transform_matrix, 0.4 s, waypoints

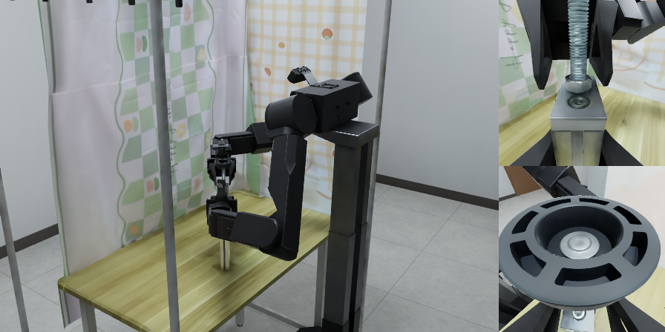R 279 182 324, -60 70 -38, 76 65 0, 43. L 272 186 266, 55 -83 0, -83 -55 0, 30. Camera -742 1464 979, 54 -77 -34, -82 -58 0
right matrix: -0.247 0.760 -0.601 0.279 0.288 0.650 0.704 0.182 0.925 0.001 -0.379 0.324; gripper: 0.043
left matrix: 0.001 -0.833 0.553 0.272 -0.001 -0.553 -0.833 0.186 1.000 0.000 -0.001 0.266; gripper: 0.030

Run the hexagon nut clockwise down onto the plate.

right matrix: -0.253 0.748 -0.613 0.276 0.283 0.663 0.693 0.182 0.925 0.002 -0.380 0.325; gripper: 0.044
left gripper: 0.000
